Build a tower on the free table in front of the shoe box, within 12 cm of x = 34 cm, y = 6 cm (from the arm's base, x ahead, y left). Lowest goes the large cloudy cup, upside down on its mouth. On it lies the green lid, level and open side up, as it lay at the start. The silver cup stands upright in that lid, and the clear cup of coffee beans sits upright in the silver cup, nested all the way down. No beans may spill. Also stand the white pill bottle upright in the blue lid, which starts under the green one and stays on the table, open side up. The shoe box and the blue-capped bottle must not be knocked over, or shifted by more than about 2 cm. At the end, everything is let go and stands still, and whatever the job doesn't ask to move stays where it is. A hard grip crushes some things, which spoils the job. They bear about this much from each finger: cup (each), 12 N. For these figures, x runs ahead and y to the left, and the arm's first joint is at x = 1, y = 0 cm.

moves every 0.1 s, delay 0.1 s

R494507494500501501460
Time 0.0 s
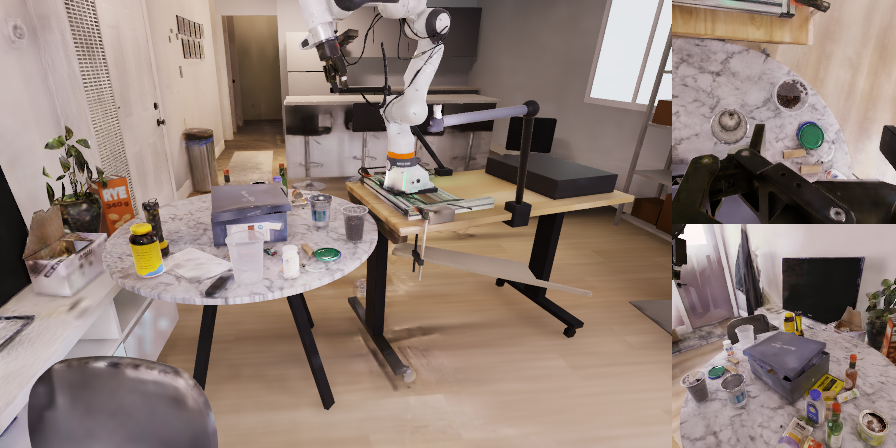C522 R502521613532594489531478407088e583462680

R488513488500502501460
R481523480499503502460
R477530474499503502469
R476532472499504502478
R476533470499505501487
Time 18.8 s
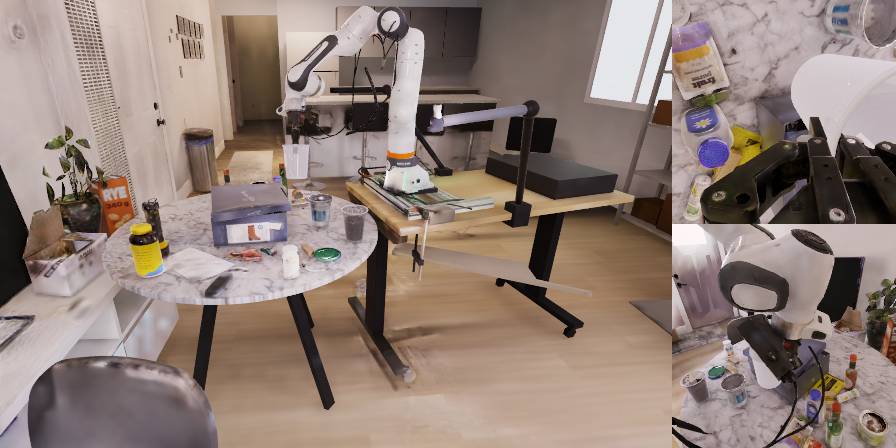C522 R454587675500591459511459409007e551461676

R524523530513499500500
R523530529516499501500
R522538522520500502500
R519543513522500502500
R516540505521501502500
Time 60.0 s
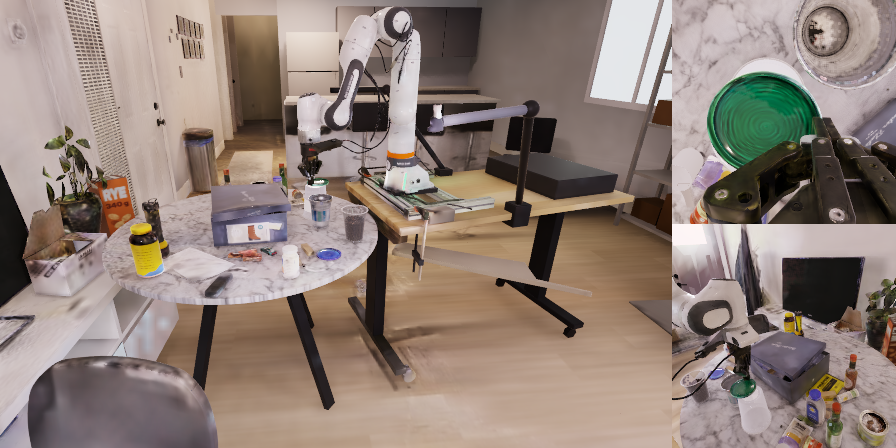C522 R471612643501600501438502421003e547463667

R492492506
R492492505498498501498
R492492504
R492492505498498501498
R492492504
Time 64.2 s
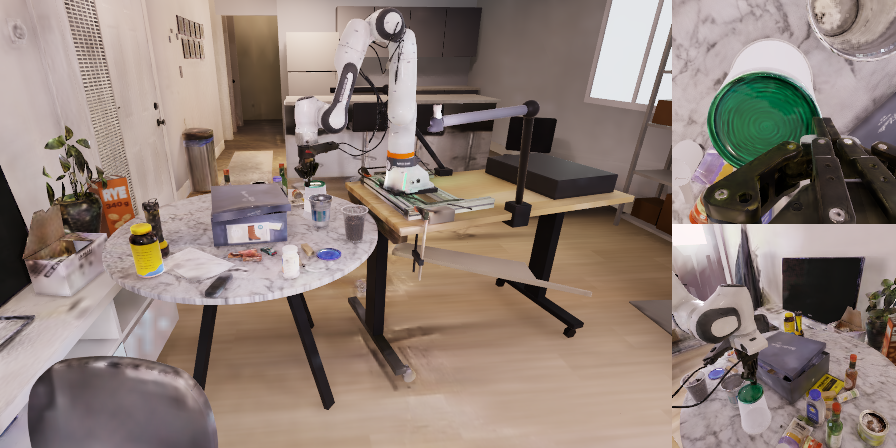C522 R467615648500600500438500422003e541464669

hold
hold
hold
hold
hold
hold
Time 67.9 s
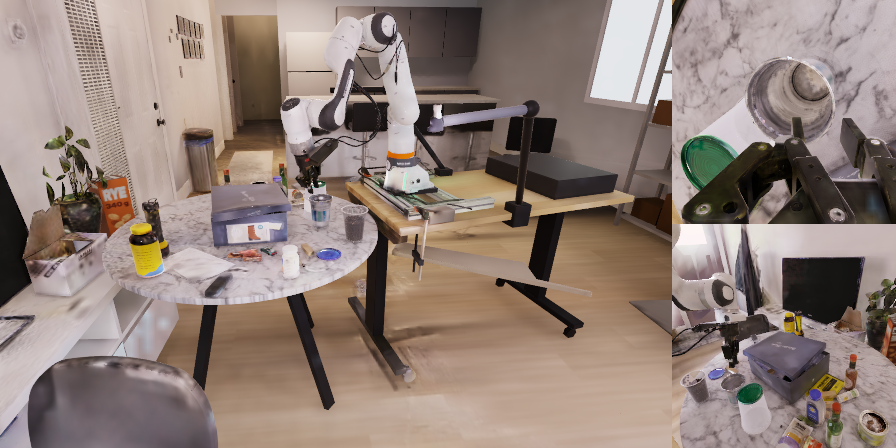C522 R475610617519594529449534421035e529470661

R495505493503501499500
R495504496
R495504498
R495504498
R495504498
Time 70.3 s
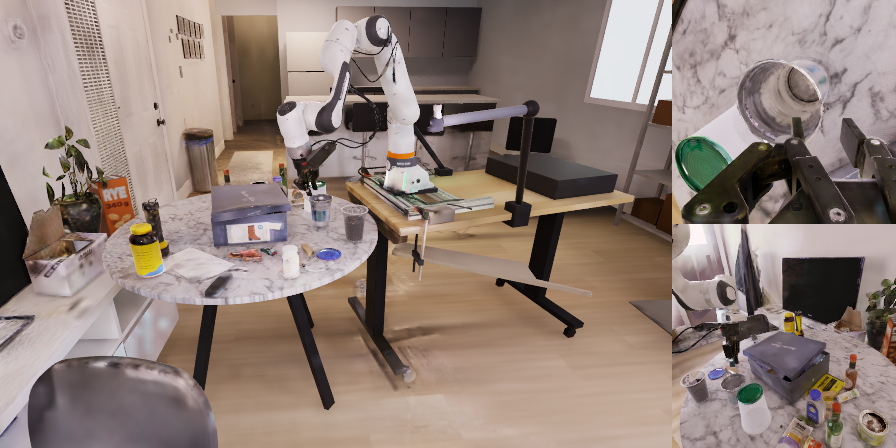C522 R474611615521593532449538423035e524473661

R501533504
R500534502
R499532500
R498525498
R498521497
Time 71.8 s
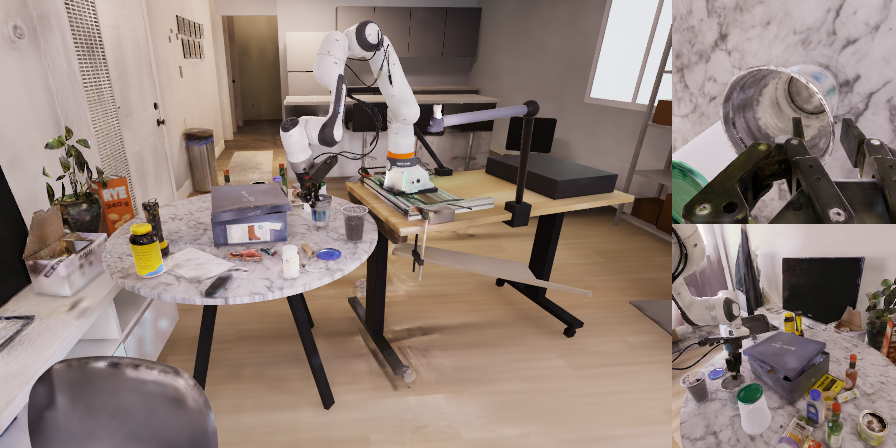C522 R476625619521592532449539423035e517478661

R498510496
R499509497
R499506497
R499503498
hold
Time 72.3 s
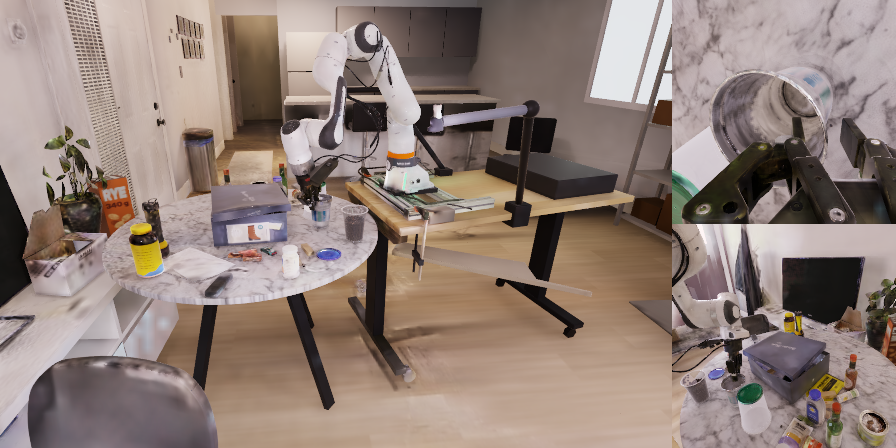C522 R476627618521593531449537423035e516479660

R498499499
R498498500
R498499500
hold
hold
hold
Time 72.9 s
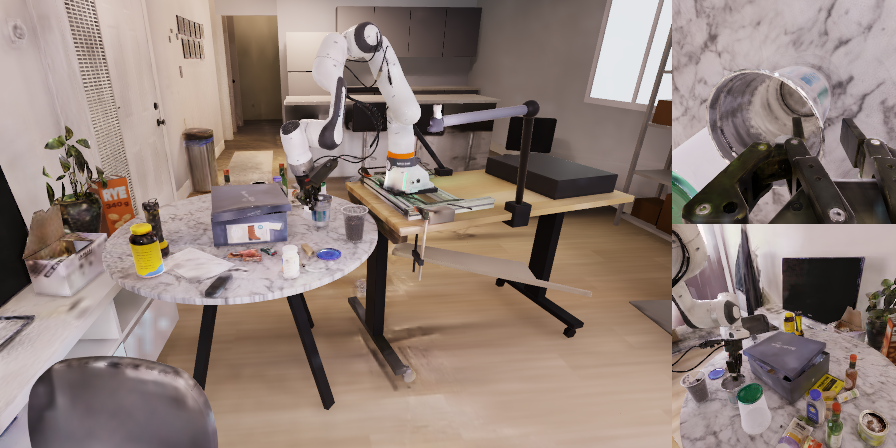C522 R475627618520593531448537423035e516479660

hold
hold
R501499500500500499473
R501499500500500499473
R501499500500500499476
R501499501500500499485
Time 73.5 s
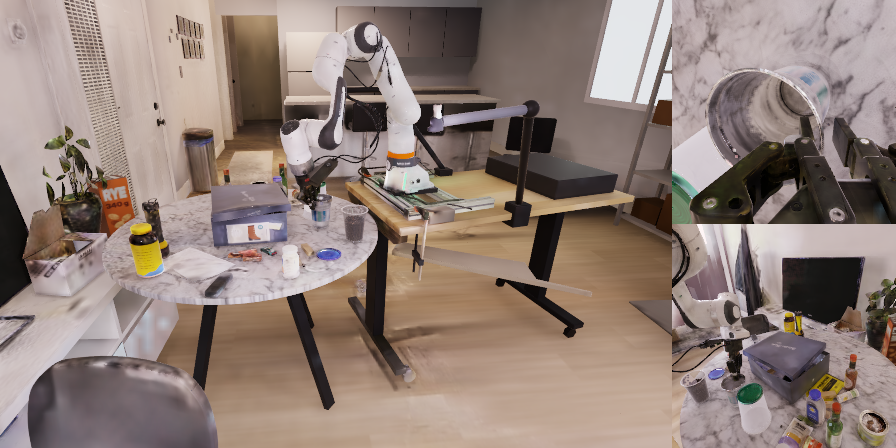C522 R475627618520593531448537423018e516479660

R501499501500500499494
hold
hold
hold
hold
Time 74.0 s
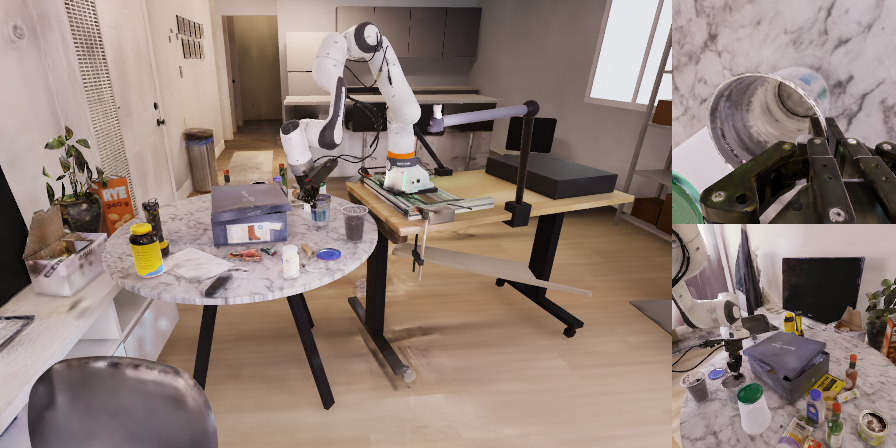C522 R475627618520593531448537423008e516479660

hold
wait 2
R501500500501500499500
R502500501502499498500
R503498501503499497500
R503497501504500497500
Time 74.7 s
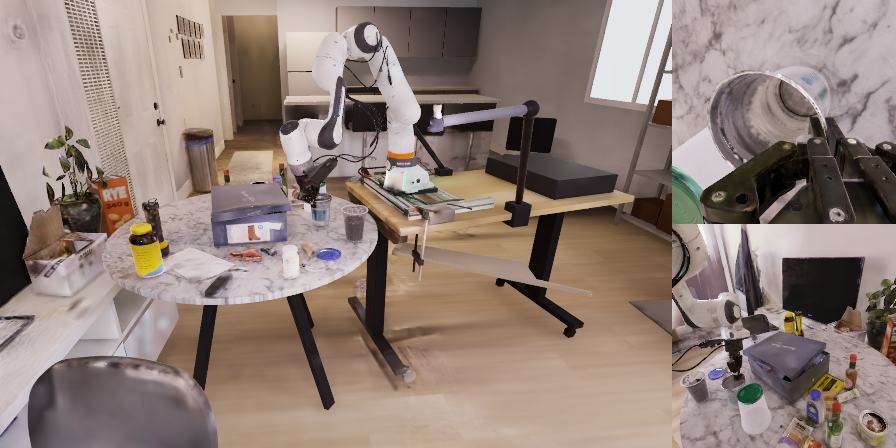C522 R475627619521592533449539423008e516479660

R503491499504500497500
R503485497505500497500
R503487495503499497500
R502490495
R502495496
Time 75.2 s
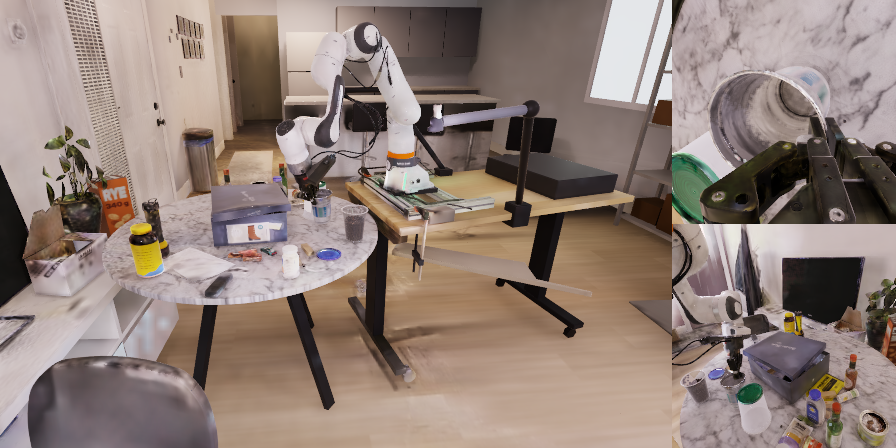C522 R476624620525589537450545426008e516479659

R502497497
R502498498
R502498497
R502498498
R501498498
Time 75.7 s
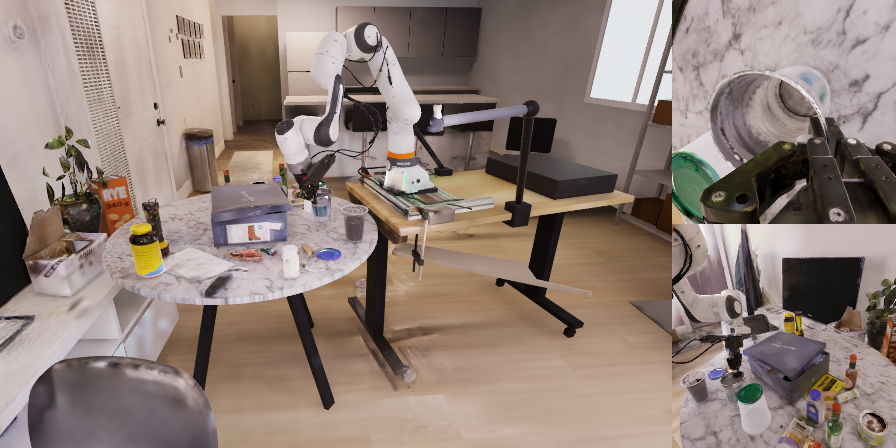C522 R476623619526589537451545425008e516479659

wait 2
R499499502
R499499502
R499499502
R500499502
hold
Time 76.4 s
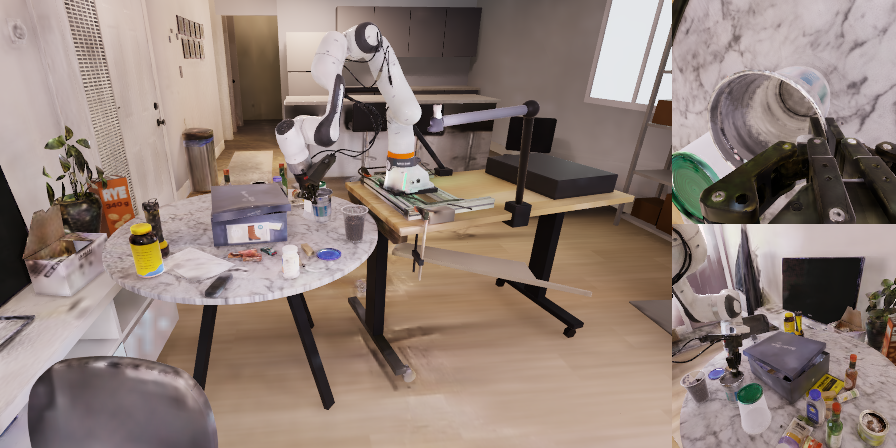C522 R476623619526589537452545425008e516479659

hold
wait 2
R501491500
R501481500501500500500
R500463499502500500500
R499449497502500499500
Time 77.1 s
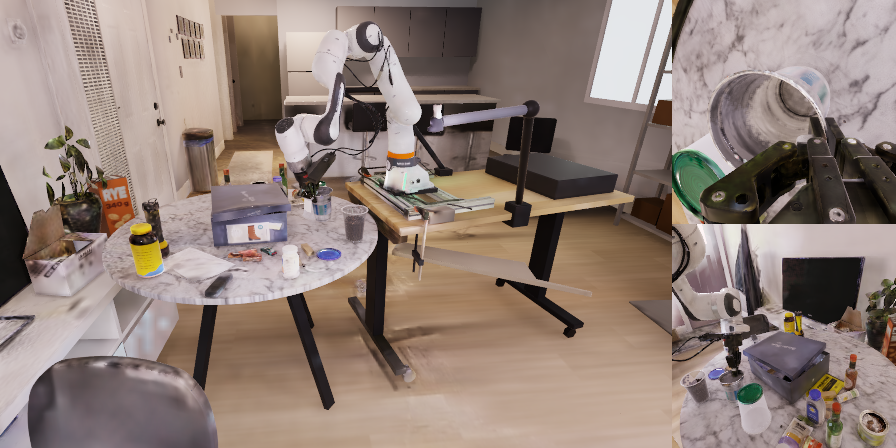C522 R476620619526589538451546426008e518478659

R499438495502499499500
R498432493502499499500
R498432493502499499500
R498433494502499499500
R495444507
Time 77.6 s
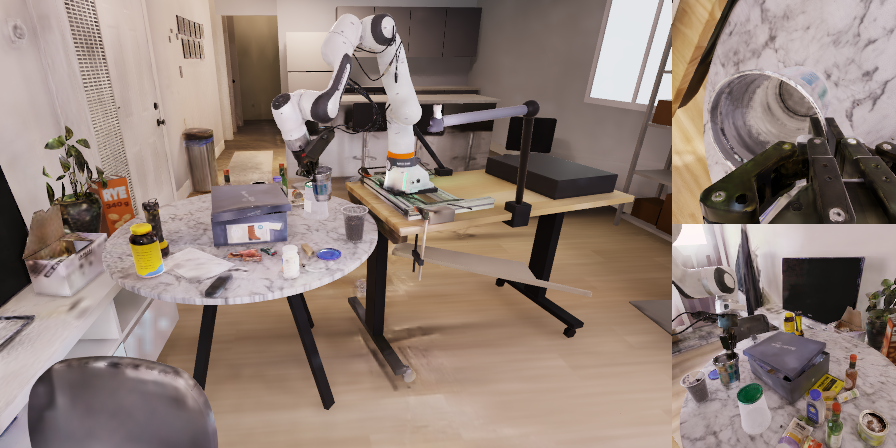C522 R476598618528587541452549428008e529471659

R491454520
R487474535499500500500
R485491545497500501500
R486503546497501501500
R488510545496500502500
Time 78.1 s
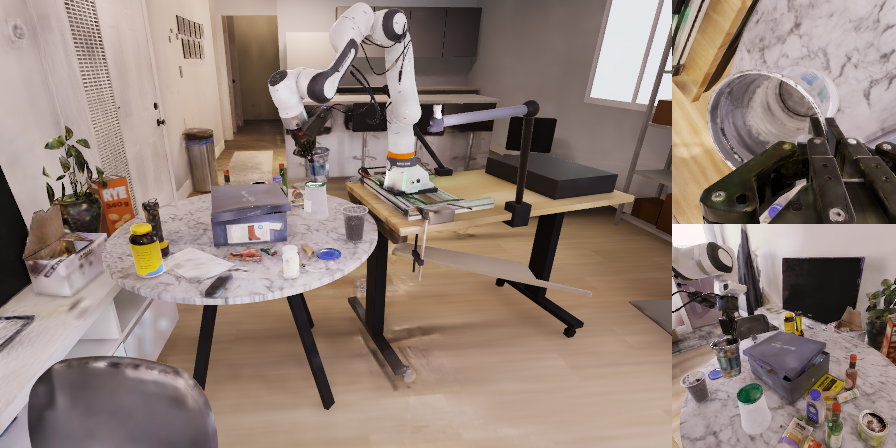C522 R473583626527587542452550428008e539466661

R490511538496500503500
R491510532496500503500
R492508527497500503500
R492507521497499503500
R493507517497499503500
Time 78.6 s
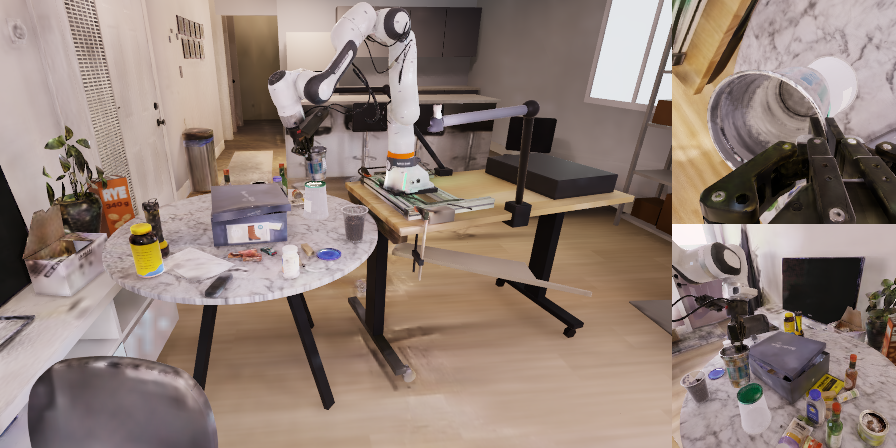C522 R471584638527588539451547427008e543464664

R493507515498499503500
R493507514498499502500
R493507513498499502500
R492507513498500502500
R492507514498500503500
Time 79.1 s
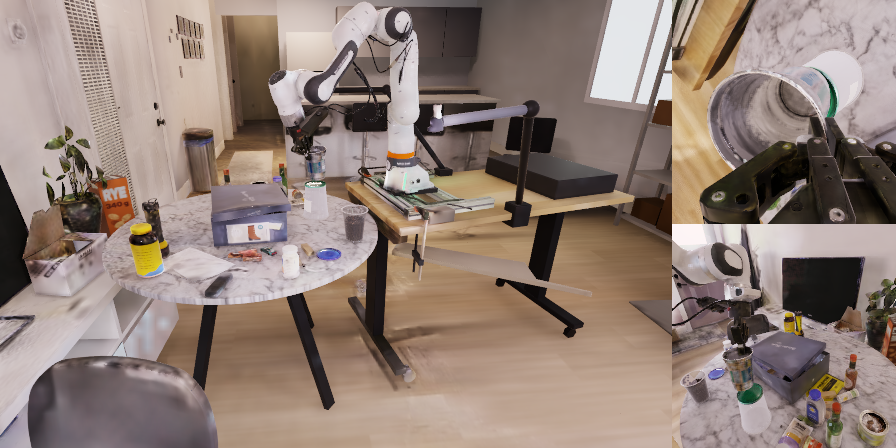C522 R470585642527589538451546426008e545463664

R493506512498500503500
R494506509
R495505506
R495505504
R495505504
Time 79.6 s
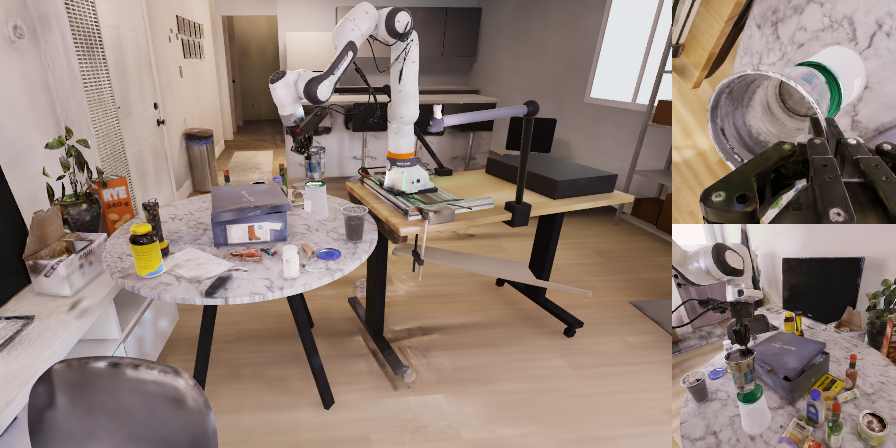C522 R470585645526589537451545426008e546463665

R495506503
R496505503
R497504502
R499502501
hold
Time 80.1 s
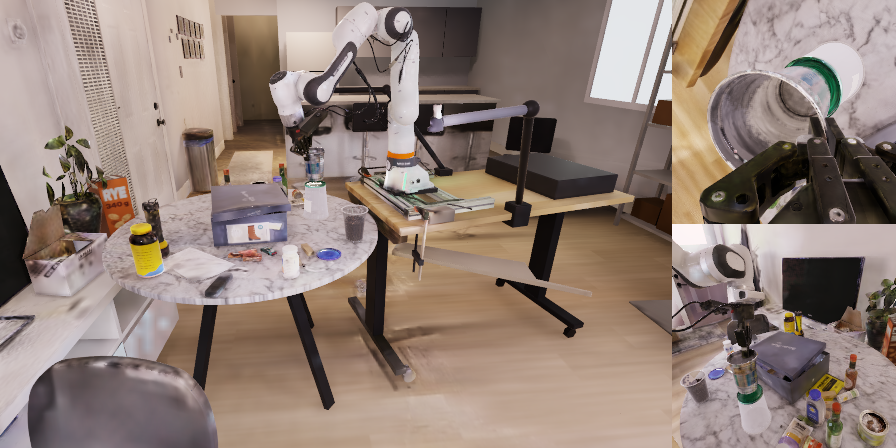C522 R469586646525590535450543425008e546463665

hold
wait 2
R498499501
R498499502
R498499501
hold
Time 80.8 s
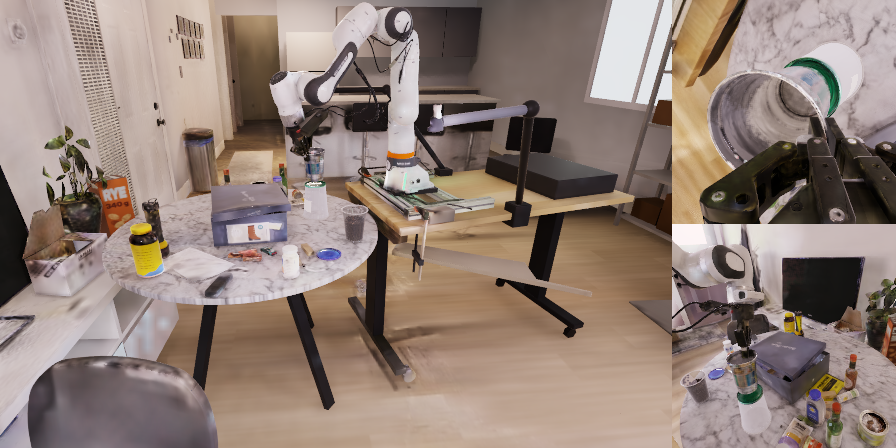C522 R469587646524590536450543425008e546463665

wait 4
R500502501
R500505503498500500500
R500507504497500501500
R500508504
R503509505496500501500
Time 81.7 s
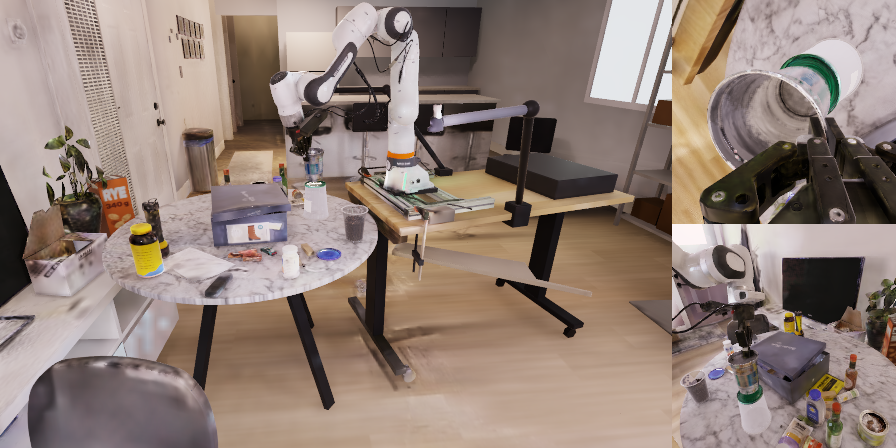C522 R468587646523591535450542425008e546463665

R504510505495500501500
R505508505496500501500
R506505504496500500500
R506502502497500500500
R505501500497500500500
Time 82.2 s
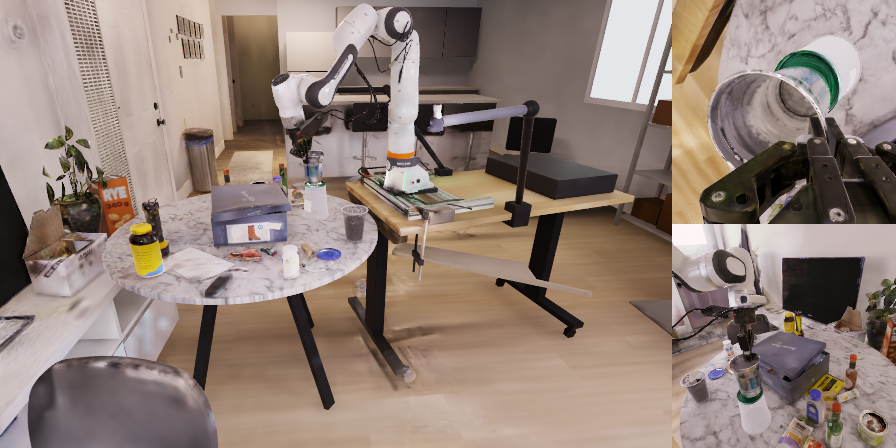C522 R467590648522592534449540424008e546463666

R505501500497500499500
R505502500497500499500
R505502500
R503501499
R502500499
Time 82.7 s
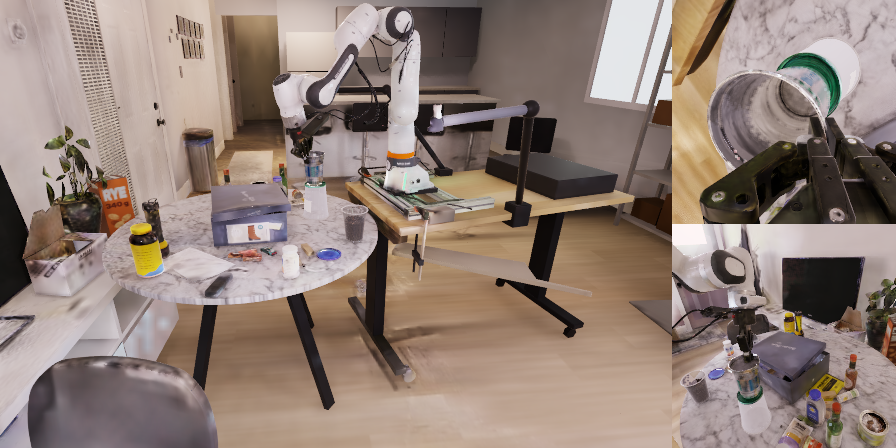C522 R468590648522592532450539423008e547463666

R501500498
R501500498
hold
hold
hold
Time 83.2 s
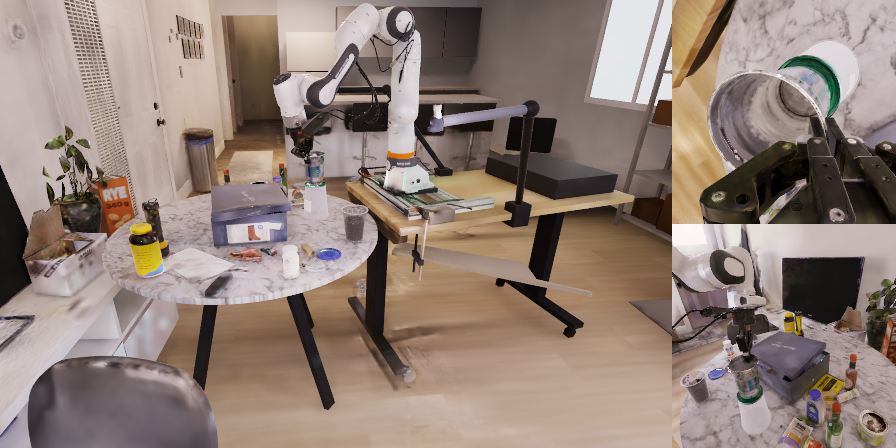C522 R469590648522592531450538422008e548463666

hold
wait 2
R500503501499501501500
R500506502498500501500
R500505502
R501503502
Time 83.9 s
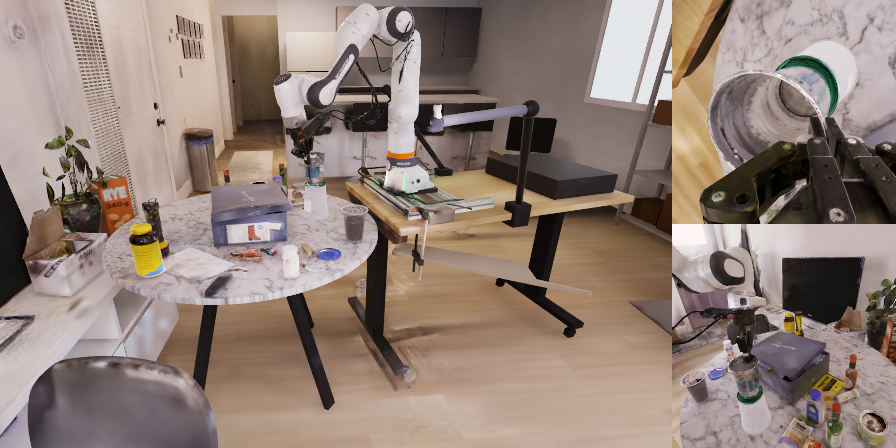C522 R469591648521593530449537422008e548463666

R501501501499500501525
R500500500500500501525
R500499500500500500522
R500499500500500500514
R500500500500500500505
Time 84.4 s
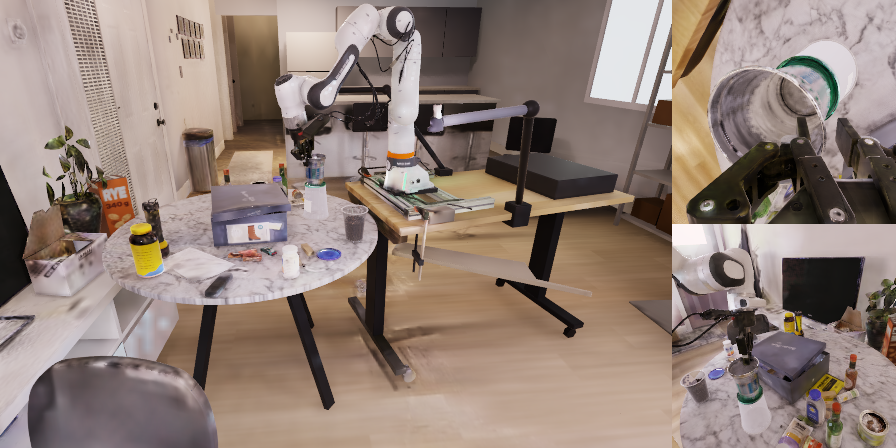C522 R469591648521593530449536422030e548462666

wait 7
R498491497
R496481494
R497466483500502499500
R498454473501504498500
R507463463503507497500
